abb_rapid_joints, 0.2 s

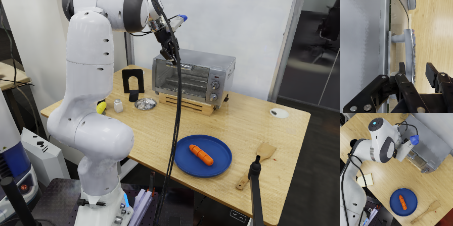R joints -20 14 15 -100 -33 113 -62, 624 -178 273, -1 -45 -90, -93 33 -16, 37. Camera -505 -272 736, 82 9 -56, 11 -99 0
MoveAbsJ [-20.3,14.2,15.0,-99.6,-32.7,113.0,-62.3], vmax, fine, tool0;
g_MoveTo 37.4;

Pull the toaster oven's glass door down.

MoveAbsJ [-20.5,15.9,14.2,-100.9,-33.9,116.5,-60.7], vmax, fine, tool0;
g_MoveTo 36.8;
